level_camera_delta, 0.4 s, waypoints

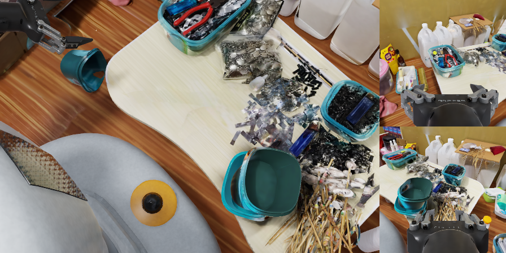R 211 762 59, 15 64 75, 98 -1 -19, 45. L -204 763 500, 74 58 35, 43 0 -90, 102. Camera 930, 0 94 35, 100 0 0

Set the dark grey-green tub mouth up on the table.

R491501556489450498497
